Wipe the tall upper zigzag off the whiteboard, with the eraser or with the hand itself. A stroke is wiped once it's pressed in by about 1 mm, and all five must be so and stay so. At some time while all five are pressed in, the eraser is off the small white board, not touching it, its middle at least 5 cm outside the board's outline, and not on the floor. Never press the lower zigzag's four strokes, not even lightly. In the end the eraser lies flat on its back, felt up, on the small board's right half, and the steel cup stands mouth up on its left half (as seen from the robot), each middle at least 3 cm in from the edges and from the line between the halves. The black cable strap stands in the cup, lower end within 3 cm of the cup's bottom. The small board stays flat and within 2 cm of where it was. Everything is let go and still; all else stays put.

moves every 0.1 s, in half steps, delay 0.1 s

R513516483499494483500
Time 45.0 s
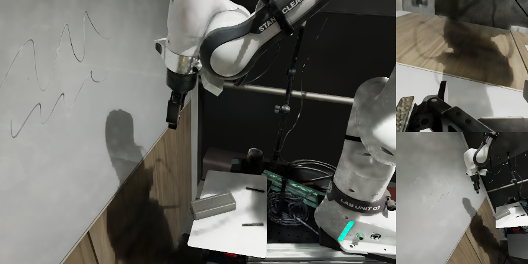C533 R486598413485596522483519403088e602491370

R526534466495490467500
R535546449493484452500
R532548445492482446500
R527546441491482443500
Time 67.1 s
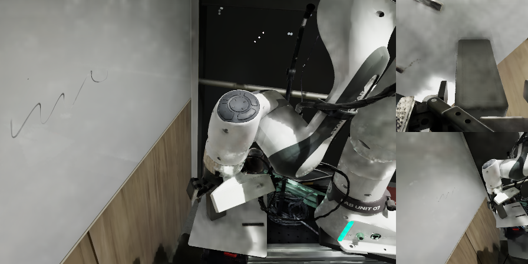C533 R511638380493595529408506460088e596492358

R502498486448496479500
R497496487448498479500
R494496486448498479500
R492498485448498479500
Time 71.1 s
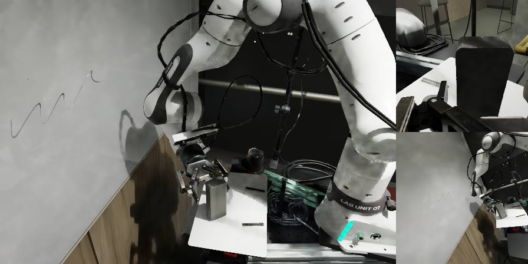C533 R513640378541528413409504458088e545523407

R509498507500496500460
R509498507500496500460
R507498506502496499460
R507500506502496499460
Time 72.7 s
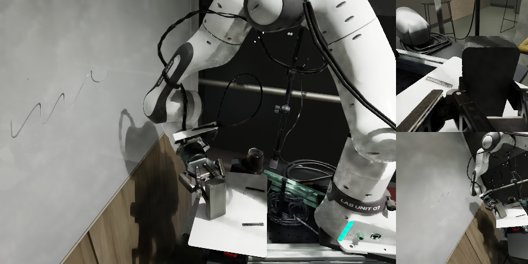C533 R513639380542531415410505457049e547519405

R509470511557518505490
R521484514560518506490
R528496518563518505490
R534506520561518505490
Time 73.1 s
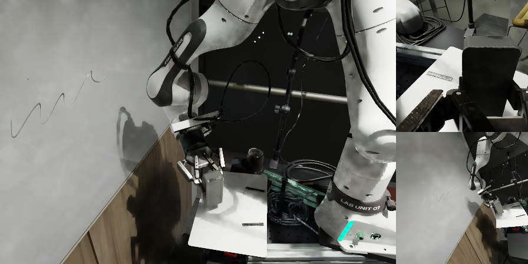C533 R512635384535553423407513466049e557508398

R533510522561520505490
R531512523559520506490
R530510525559520506490
R530510527559520506490
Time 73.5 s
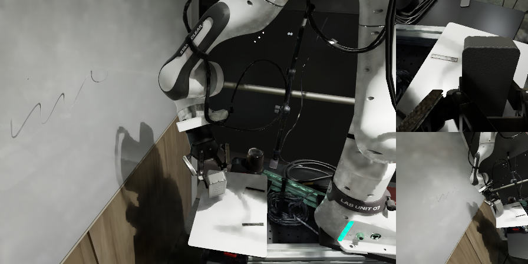C533 R515636388529574439404519478049e568499389

R528508526558520508490
R528510526558520508490
R528512525558520508490
R527516524558520508490
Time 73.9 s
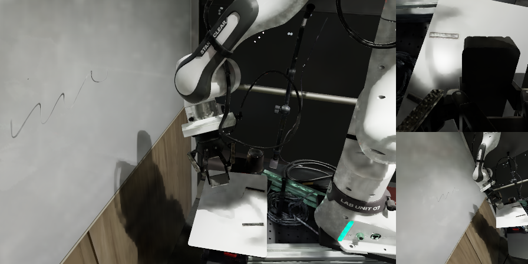C533 R517637393523587457403521490049e577495383

R525520522557520510490
R524524519556518509490
R524528517555518511490
R522530517555518511490
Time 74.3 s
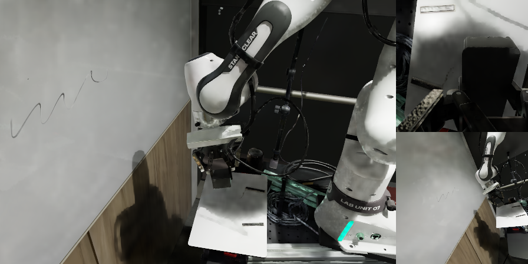C533 R519640398519597483402520504049e584492378

R520532516553518511490
R520534518551518510490
R519534520549518511490
R513526512532514511490
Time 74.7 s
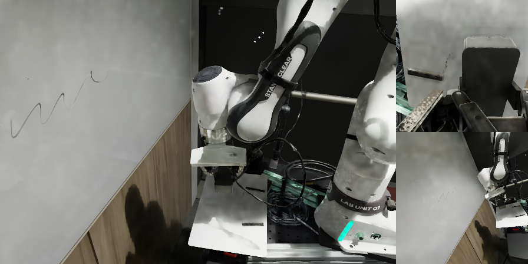C533 R522645403516598515402513518049e585492376

R508530500520512510490
R504532495510508507490
R502534492507506506490
R503536490503504505490
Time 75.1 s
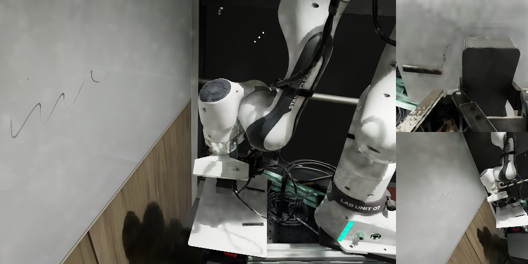C533 R524648405514596526403508523049e584492376

R501534490503504505490
R501534490503504503490
R497534489
R496528486499504504490
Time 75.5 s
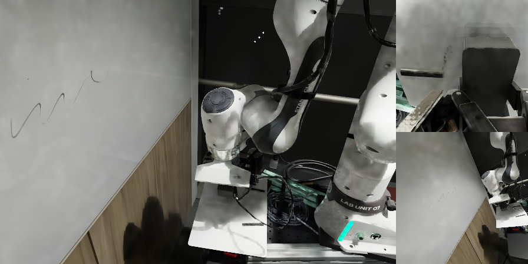C533 R525651406514594530403506525049e581493378

R494524486
R492518485
R492514485
R491514487
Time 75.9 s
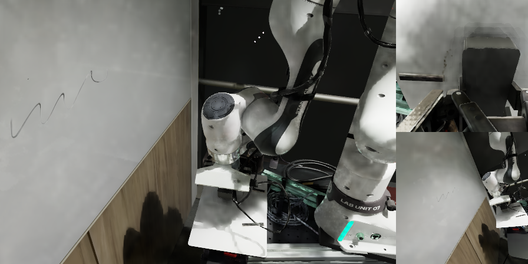C533 R525652406514594531404506526049e579494379

R492512485
R495512488
R496508493
R497506495
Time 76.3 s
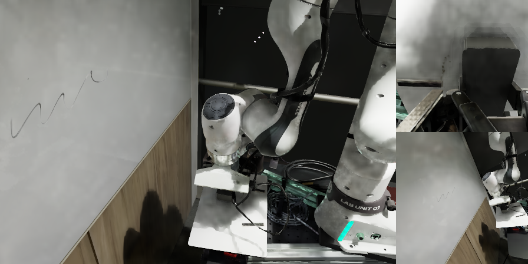C533 R524653405513595529404505526049e578494380

R498502499
hold
hold
hold
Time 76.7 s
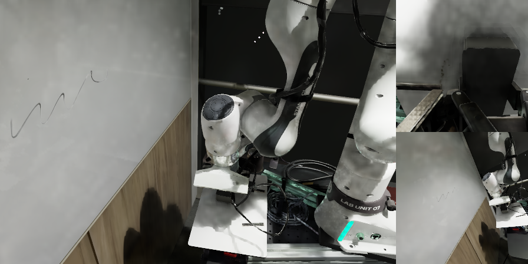C533 R524654404513595528404505526049e577494380

hold
R502498501502498501522
R502498501502498501522
R502498501500500500522
R502498499500500500515
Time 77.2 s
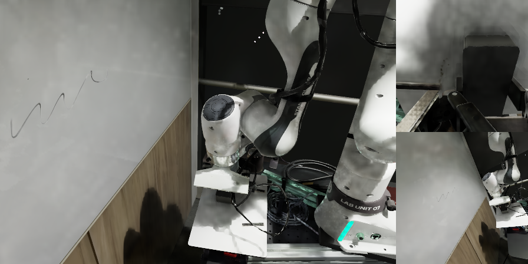C533 R524654405513595529403505526065e577494380

R502498499500500500505
hold
hold
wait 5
R502456501498500499513
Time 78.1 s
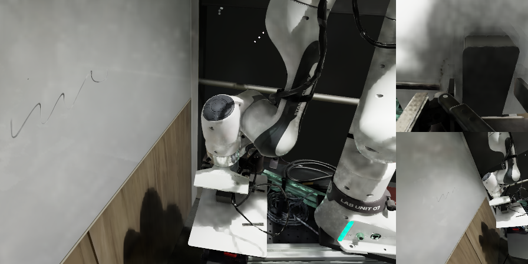C533 R524654404513595529403505526071e579494379

R504412501499498498513
R508406515491488493514
R519414528485476487505
R530448540474468482500
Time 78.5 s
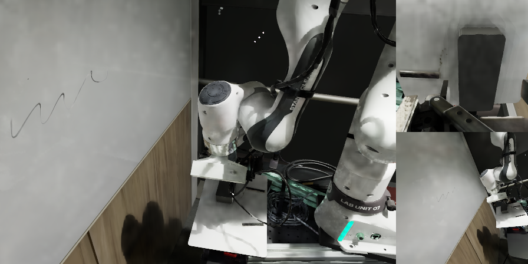C533 R522646405513596525403507525086e585492376

R537478546465462478500
R536500549458458474500
R532510550454458471500
R522512550454456471500
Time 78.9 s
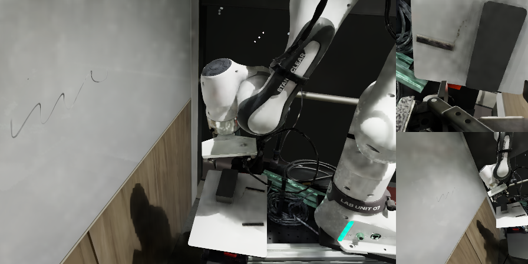C533 R528640413519598511402519502088e590491375

R517516552452456470500
R514518554452456470500
R515520558450458470500
R515522558450458470500
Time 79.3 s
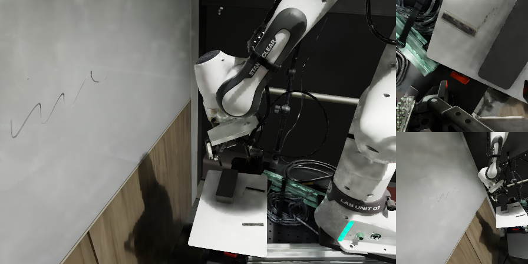C533 R532641420530595496407528476088e584493382

R514522560448458469500
R514522560448458469500
R514520560448458469500
R514520562450458470500
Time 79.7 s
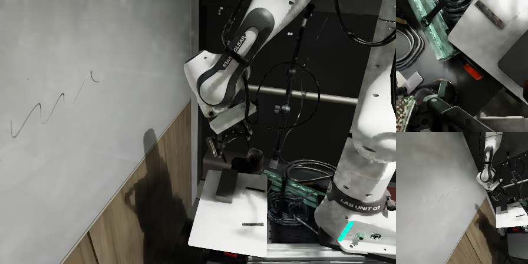C533 R535642427542589485417531453088e575496389

R514520562450460470500
R515520564450460470500
R518518569451458468500
R521518574453456468500
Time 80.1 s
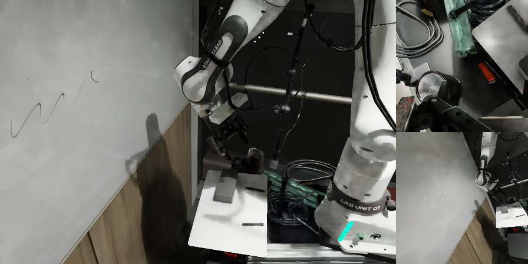C533 R538644434558577474435525428088e563505400

R521518574453456468500
R521518574453456468500
R519518574453456468500
R516516569457460469500
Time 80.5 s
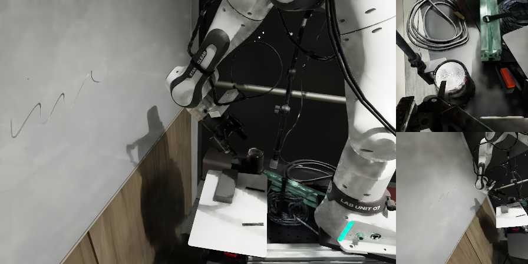C533 R542645443573563473456514411088e555514407

R514514562462466473500
R508512552469472477500
R507508543476478481500
R504504532483486485500
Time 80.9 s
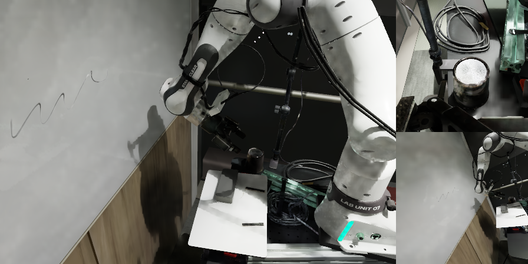C533 R544647449582552476471502404088e549522412

R502500523491492489500
R499498518494496490500
R500498515496496491500
R502498515496496493500
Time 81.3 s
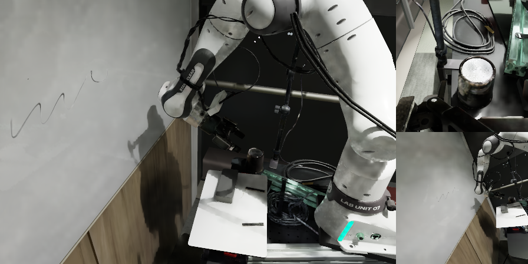C533 R544647450583550476473500404088e547525413

R503500513496496493500
R501502511498498493500
R500504506
R499502504
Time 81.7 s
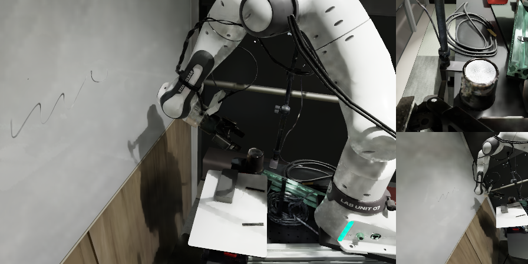C533 R544647452585547477474500403088e546526414

hold
hold
hold
hold
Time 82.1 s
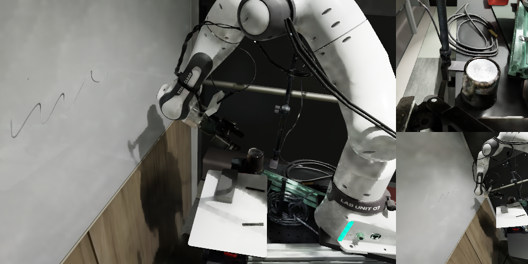C533 R544647452586546477474500403088e546528415

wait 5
R519516491
R536536481
R550548477
R559556475
R553550480
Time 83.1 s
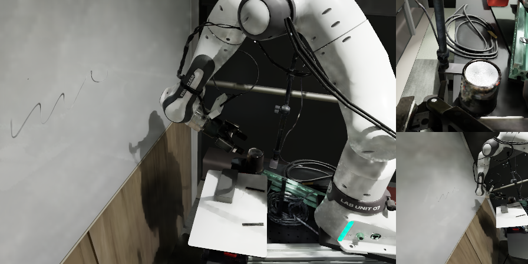C533 R549651450586545476474498403088e546528415

R548542484
R537532487505500504500
R529526492507500504500
R521520493507500504500
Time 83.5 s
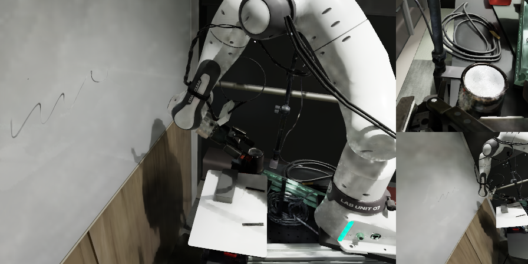C533 R554655448586544476474497403088e547528416

R518516495507502504500
R513514497508502502500
R513512497510502503500
R511512499509502505500
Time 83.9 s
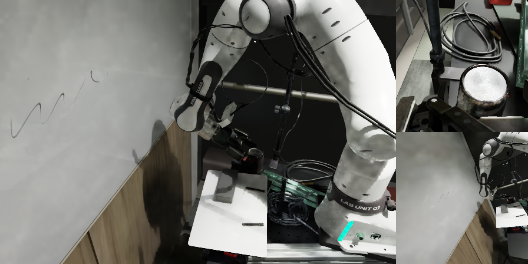C533 R556656447586544476474497403088e547528417

R511512499507500504500
R510510501507500504460
R508508500507500504460
R508508500507502504460
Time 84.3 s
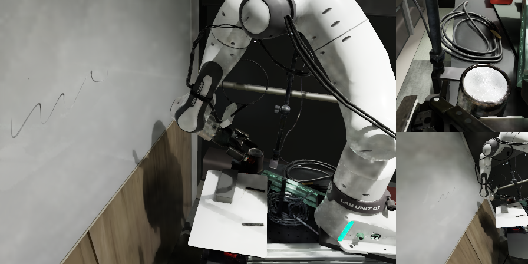C533 R556657447586544476475497403073e547528416

R508508500507502504460
R508504500508502502460
R506504500506500502460
R502504499504500501460
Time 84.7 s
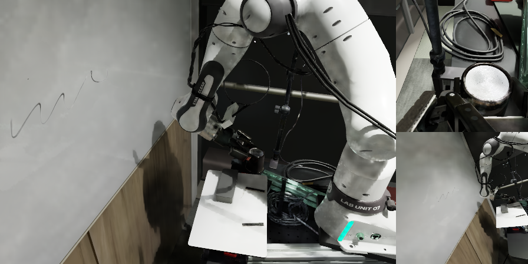C533 R557657447585546476474498403060e548527416

R500504500502500501460
R500504500
R500504500
R498504499
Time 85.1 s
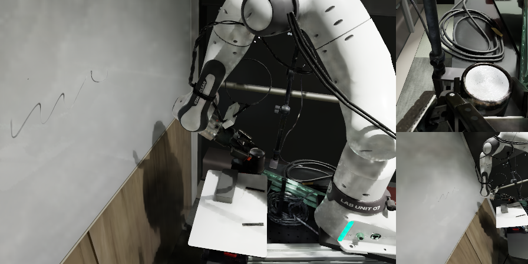C533 R557657447585547477474499403060e548526416

R498504499
R493458504495494509490
R488410507491488518490
R480376505484480527490
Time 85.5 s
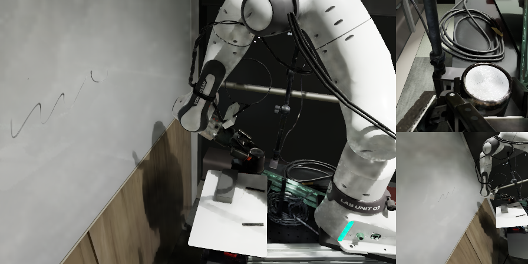C533 R557656448585549478475499403060e550522414

R476350495481476532490
R470366473477472537490
R470392450477470539490
R468428429474470542490
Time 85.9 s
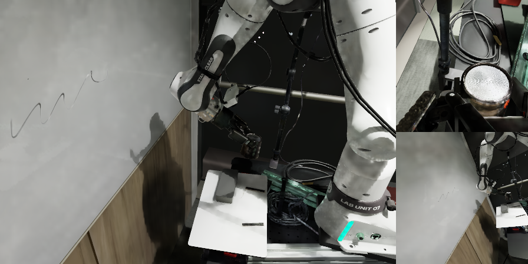C533 R551639448578561484489489401060e559510405

R465452416471470544490
R464464411469470543490
R462466413469470543490
R461464415471470544490
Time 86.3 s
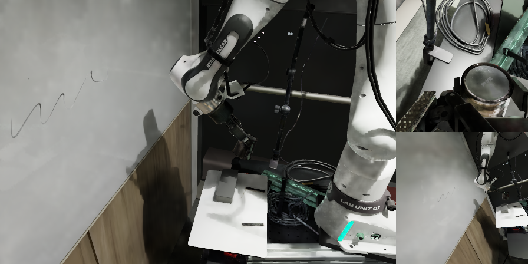C533 R544635436566574487507477403060e569500395

R459462416471470546490
R458462418471468546490
R458462418473468546490
R460468418473466544490
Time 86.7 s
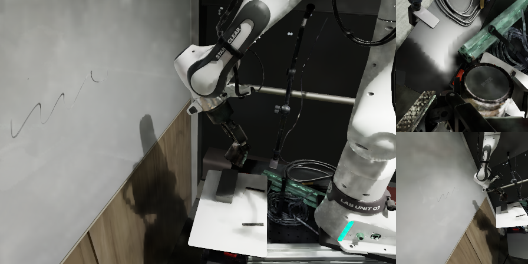C533 R537633426552584486524469408060e577495388

R461474416475466545490
R461482415475466545490
R461488415475466545490
R461496415475466545490
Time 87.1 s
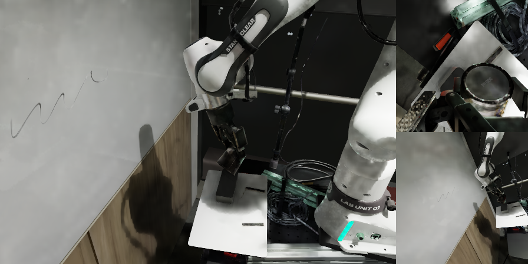C533 R530632413532593481547467418060e586492379

R463502415475464545490
R463508415475464545490
R463512415475464545490
R463514417477464545490
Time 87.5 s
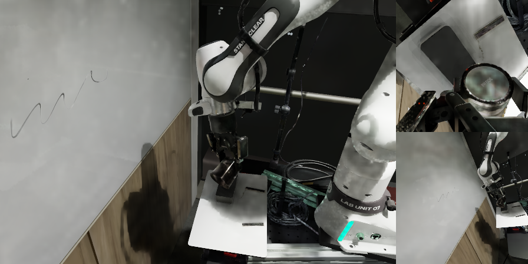C533 R525635402517595475564469429060e590491375

R462514419476466547490
R460514418476466547490
R460514420476464547490
R459516422477464545490
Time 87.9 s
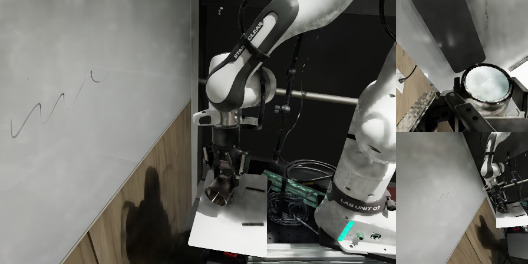C533 R520640388499593464581479445060e590491375

R458516428478468542490
R462514444482474534490
R467520462487480525490
R470524475491484518490
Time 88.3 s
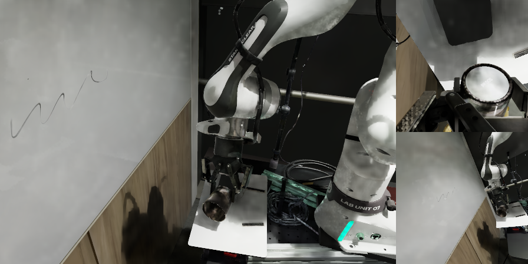C533 R517643379489589456589489456060e587492375

R472526482492488514490
R469522485492490512490
R466518486492492512490
R462514487494492513490
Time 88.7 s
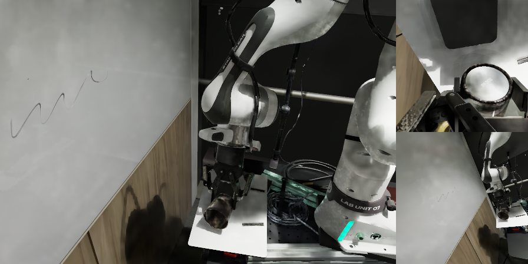C533 R518647378488588454591491458060e583492377

R460512489495492511490
R460510487495492511490
R460510487493492510490
R460504489493494510490
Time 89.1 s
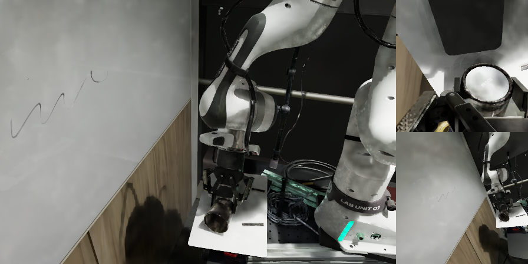C533 R518651377487588453591492460060e579493378

R461500491495494511490
R461496491495496509490
R463494492495496509490
R463494492495496509490
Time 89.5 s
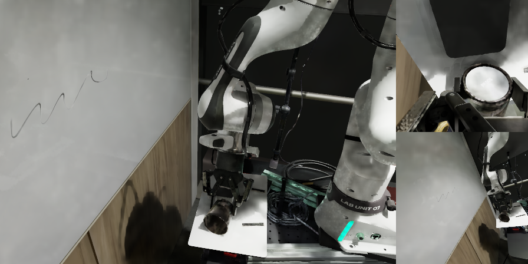C533 R518651377487587453591492460060e577494379

R463494492495496509490
R469494491496496507490
R480496490495496505490
R488496490
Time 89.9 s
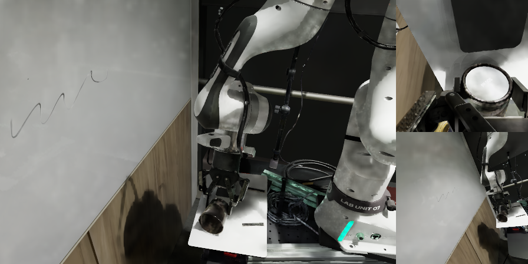C533 R514651377485587453592495461060e576494379

R496496491
R500496494
R503496497
R502496499
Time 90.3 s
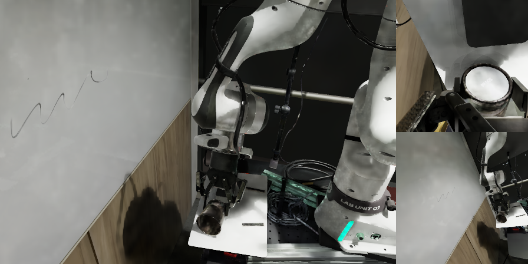C533 R513651376485586451593495463060e575495379

R502496501
R502496501
R501496502
R502496501
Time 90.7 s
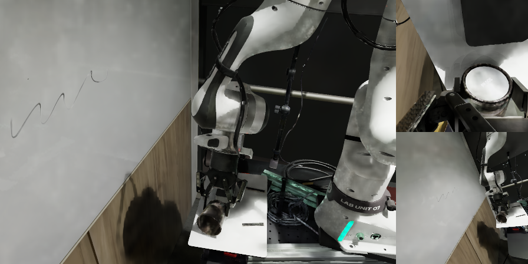C533 R513651376485586450593495463060e575495380

hold
hold
hold
hold
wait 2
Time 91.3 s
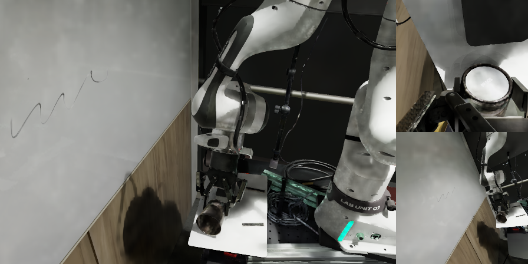C533 R513651376484585450593495463060e575495380

R504500501
R504500499
R506502500
R504502499
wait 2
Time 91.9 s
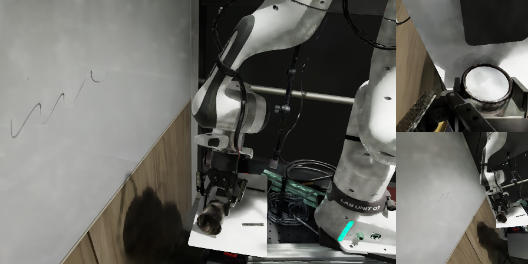C533 R513651376484585450593495462060e575495379

hold
hold
R499500502502500501517
R499500502502500501517
R500500500502500501517
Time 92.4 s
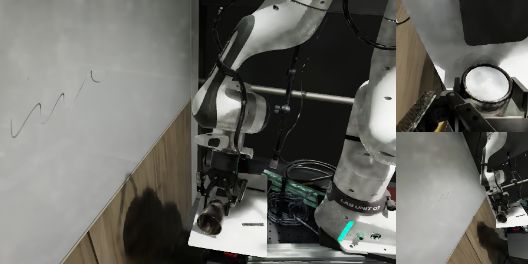C533 R513651376484585450593495462066e576494379

R502500501502500499511
hold
hold
R501504502
